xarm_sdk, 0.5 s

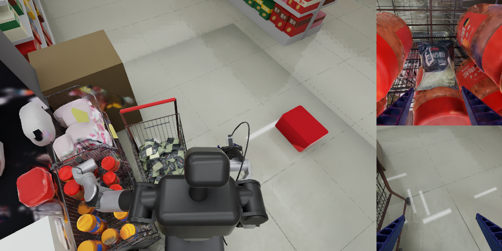R 434 -231 211, 79 10 -60, 13 -99 1, 103. L 244 665 101, 5 16 -99, -51 85 11, 70. Camera -167 39 1485, 51 -1 -86, -1 -100 0
right.set_servo_cartesian([433.7, -231.5, 211.4, 179.0, -52.9, 8.2])
right.set_gripper_position(850)
left.set_servo_cartesian([243.5, 665.4, 101.0, 173.4, 7.0, -149.8])
left.set_gripper_position(579)

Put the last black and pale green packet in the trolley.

left.set_servo_cartesian([243.1, 666.1, 91.3, 173.3, 7.0, -149.8])
left.set_gripper_position(587)
